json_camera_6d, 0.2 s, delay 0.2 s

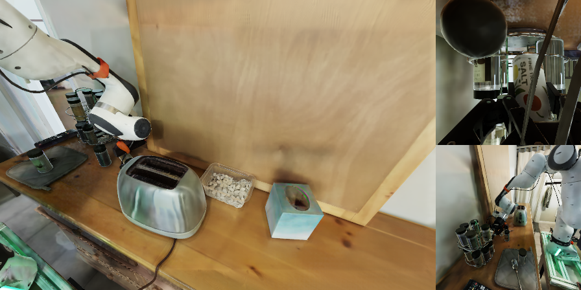R -526 -72 813, -79 -3 61, -56 44 -70, 41. Camera 542, 7 -81 -58
{"arm": {"position": [-0.526, -0.072, 0.813], "rotation": [0.245, 0.899, 0.364, -0.564, 0.437, -0.700], "gripper": 0.041}}

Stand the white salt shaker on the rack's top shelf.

{"arm": {"position": [-0.525, -0.079, 0.809], "rotation": [0.242, 0.901, 0.361, -0.590, 0.432, -0.682], "gripper": 0.002}}
